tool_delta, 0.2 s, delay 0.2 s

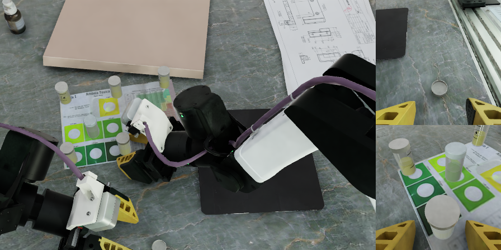R -93 696 408, -84 48 27, 32 2 95, 44. L -80 662 245, 89 44 -10, -12 0 -99, 44. Camera 711, 1 83 55, 100 -1 0

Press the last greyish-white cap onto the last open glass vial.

R558500445493502503502 L501493514501500503499
